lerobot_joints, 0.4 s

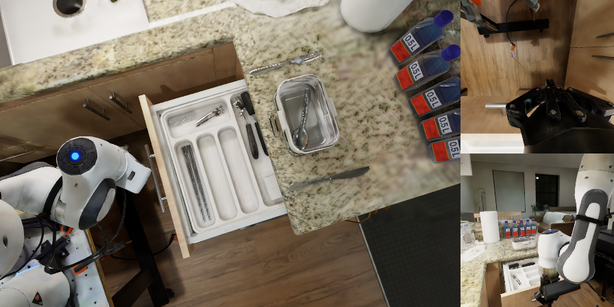R joints 13 16 15 -153 -22 168 55, 341 216 -91, -1 0 -100, 10 99 0, 0. Camera 561 56 772, 6 11 -99, 92 -39 1
{"j1.pos": 12.6, "j2.pos": 15.9, "j3.pos": 14.9, "j4.pos": -153.1, "j5.pos": -22.1, "j6.pos": 168.4, "j7.pos": 55.4, "grip.pos": 0}

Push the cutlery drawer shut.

{"j1.pos": 12.3, "j2.pos": 15.5, "j3.pos": 15.1, "j4.pos": -153.2, "j5.pos": -21.9, "j6.pos": 168.1, "j7.pos": 55.1, "grip.pos": 0}
